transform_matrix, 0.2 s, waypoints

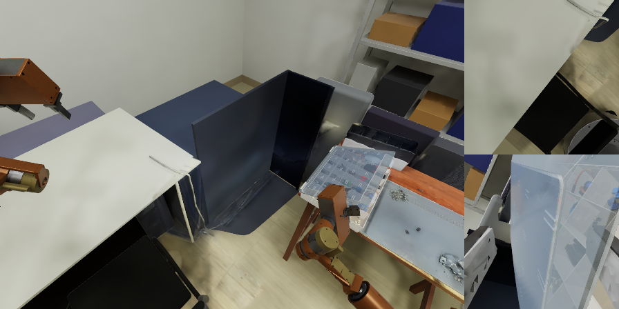R 564 -372 115, 68 -69 -24, -52 -23 -82, 46. L 606 457 408, 34 -2 -94, -1 -100 2, 84. Base. Camera 163 -3 728, 70 1 -72, 1 -100 0
right matrix: -0.509 -0.523 0.684 0.564 -0.686 -0.233 -0.689 -0.372 0.520 -0.820 -0.240 0.115; gripper: 0.046
left matrix: 0.942 -0.011 0.337 0.606 -0.004 -1.000 -0.021 0.457 0.337 0.018 -0.941 0.408; gripper: 0.084
base: 0.000 0.000 0.000

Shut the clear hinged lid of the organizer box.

right matrix: -0.542 -0.499 0.676 0.554 -0.730 -0.118 -0.673 -0.385 0.416 -0.858 -0.300 0.100
left matrix: 0.941 -0.011 0.337 0.606 -0.004 -1.000 -0.021 0.457 0.337 0.018 -0.941 0.408
